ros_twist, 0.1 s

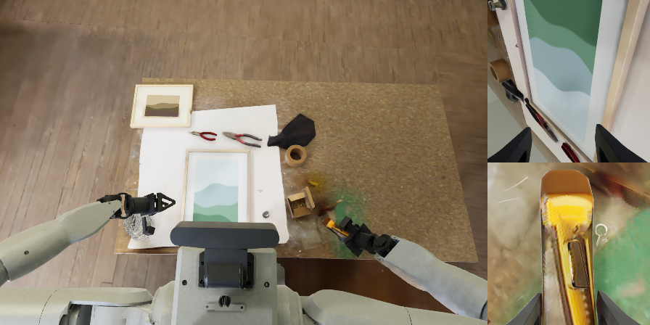R 262 -406 58, 31 36 -88, 77 -64 1, 39. L 341 249 128, 22 -73 -65, -2 66 -75, 46. Camera 75 -28 1284, 35 1 -94, 4 -100 0

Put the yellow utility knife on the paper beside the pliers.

right_twist: {linear: {x: 0.005, y: -0.006, z: -0.010}, angular: {x: 0.00, y: 0.00, z: 0.00}}
right_gripper: {position: 0.000}
left_twist: {linear: {x: 0.000, y: 0.000, z: 0.000}, angular: {x: 0.00, y: 0.00, z: 0.00}}
left_gripper: {position: 0.047}
